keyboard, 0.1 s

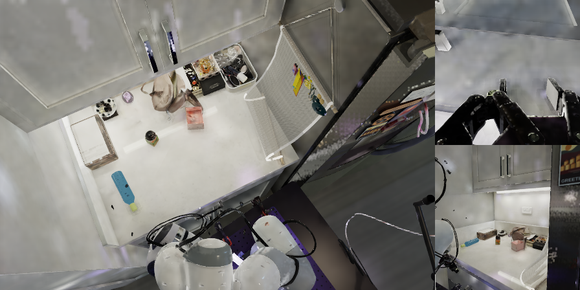R -226 1487 142, -8 88 47, -88 16 -44, 52. Camera 1379, 0 94 34, 100 0 0

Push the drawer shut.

> d5 r1 s9 k1 l1
